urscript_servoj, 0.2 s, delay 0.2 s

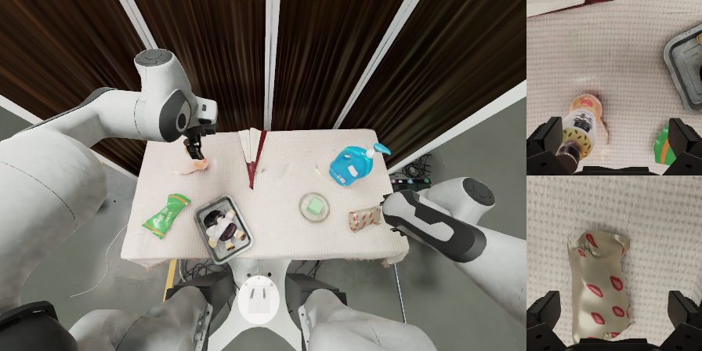R joints 1 -8 -39 -155 -7 149 0, 328 -489 130, 2 1 -100, -97 -23 -2, 85. L joints -10 0 4 -123 0 122 35, 531 196 273, 0 0 -100, -100 -6 0, 85. Camera 182 -19 861, 38 0 -92, 2 -100 1
servoj([0.0188, -0.1315, -0.6763, -2.7096, -0.1265, 2.6079, 0.0056]) # right
rq_move(0) # right
servoj([-0.1778, -0.0071, 0.0777, -2.1488, 0.0056, 2.1352, 0.6195]) # left
rq_move(1) # left

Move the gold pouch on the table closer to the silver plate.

servoj([0.0191, -0.1209, -0.6590, -2.7032, -0.1485, 2.5994, 0.0467]) # right
rq_move(0) # left
